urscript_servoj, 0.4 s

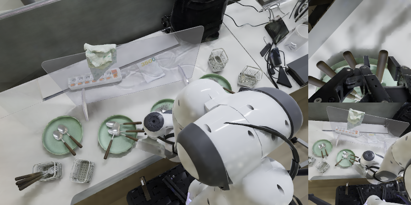R joints 2 11 -1 -161 -60 175 106, 337 55 61, 7 -9 -99, 72 69 -1, 36. Camera 138 173 1039, 34 -17 -92, -45 -89 0
servoj([0.0263, 0.1956, -0.0108, -2.8157, -1.0414, 3.0524, 1.8461])
rq_move(151)

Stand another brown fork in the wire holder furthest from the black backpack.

servoj([0.0774, 0.2659, -0.0501, -2.7708, -1.0953, 3.0786, 1.9445])
rq_move(152)
